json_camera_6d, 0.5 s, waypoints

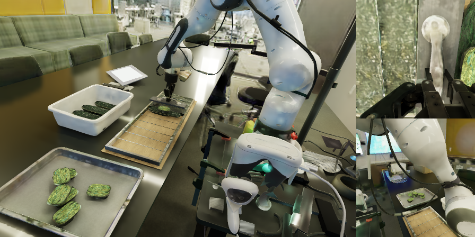R -57 -118 1201, -12 86 50, -29 45 -84, 19. Camera 586, 12 -86 -50
{"arm": {"position": [-0.057, -0.118, 1.201], "rotation": [0.950, 0.248, -0.190, -0.286, 0.452, -0.845], "gripper": 0.019}}

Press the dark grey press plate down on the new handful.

{"arm": {"position": [-0.067, -0.113, 1.158], "rotation": [0.952, 0.243, -0.186, -0.281, 0.454, -0.846], "gripper": 0.000}}
